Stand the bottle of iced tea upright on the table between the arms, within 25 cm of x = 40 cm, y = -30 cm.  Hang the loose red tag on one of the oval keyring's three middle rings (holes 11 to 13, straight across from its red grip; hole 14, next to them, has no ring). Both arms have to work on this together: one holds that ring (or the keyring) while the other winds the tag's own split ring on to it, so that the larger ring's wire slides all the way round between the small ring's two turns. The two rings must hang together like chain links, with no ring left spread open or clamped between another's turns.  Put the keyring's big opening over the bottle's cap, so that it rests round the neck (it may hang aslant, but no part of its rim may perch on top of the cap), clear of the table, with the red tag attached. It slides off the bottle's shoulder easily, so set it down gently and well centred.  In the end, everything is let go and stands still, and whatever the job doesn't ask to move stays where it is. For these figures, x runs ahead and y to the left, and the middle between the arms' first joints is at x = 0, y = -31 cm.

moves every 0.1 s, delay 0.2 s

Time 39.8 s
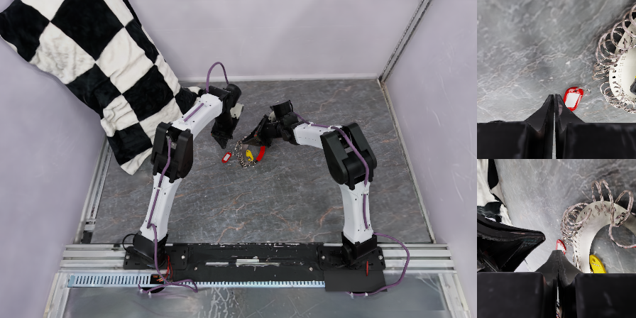C561 R495731397426559532554581476000 L477735393505600507594498465000

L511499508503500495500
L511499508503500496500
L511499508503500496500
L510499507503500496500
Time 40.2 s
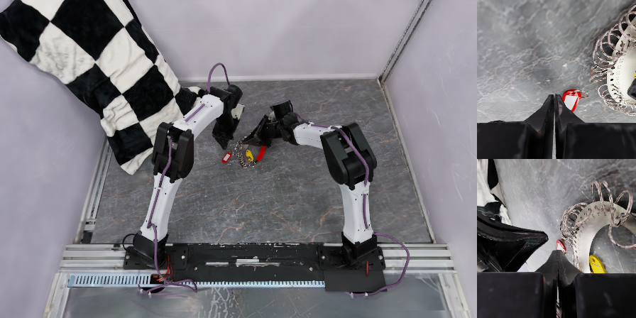C561 R495731397426559532554581476000 L478736393505600507593498465000

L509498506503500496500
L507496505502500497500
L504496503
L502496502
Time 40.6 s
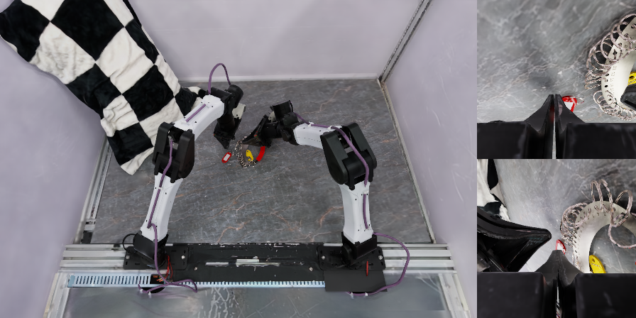C561 R495731397426559532554581476000 L479736394508599509593496465000

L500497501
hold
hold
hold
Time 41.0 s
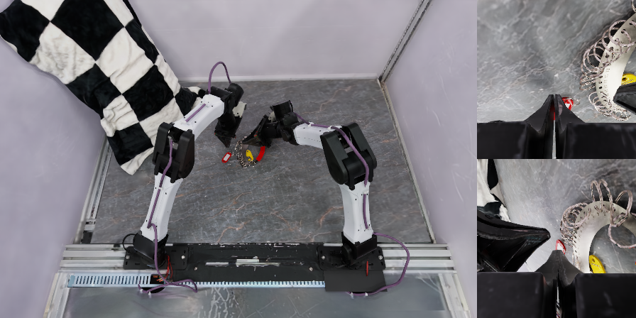C561 R495731397426559532554581476000 L480735395509599510593495465000

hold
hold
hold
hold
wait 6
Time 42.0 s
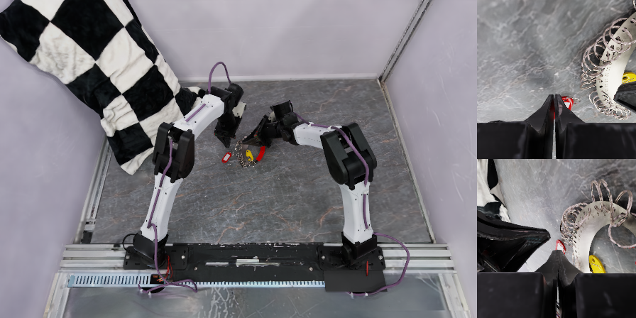C561 R495731397426559532554581476000 L480735395509599509593495465000

R504500499 L499500497500501501534
R507500498 L499500493500502501534
R515500495 L497500485500505502528
R518496494 L496500478500507503500
R517492497 L498494482502508503500
